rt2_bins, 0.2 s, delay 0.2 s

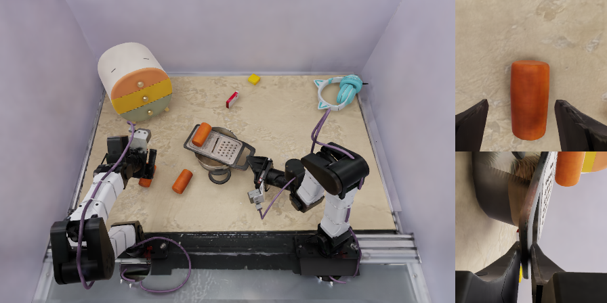R 285 -61 79, 40 89 -22, 9 20 98, 9. L 259 308 68, 60 -11 -79, -18 -98 -1, 64. Camera -161 18 974, 47 0 -88, 0 -100 0

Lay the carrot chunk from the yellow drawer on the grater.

0 128 128 128 128 128 128 255 129 128 123 128 128 128 73
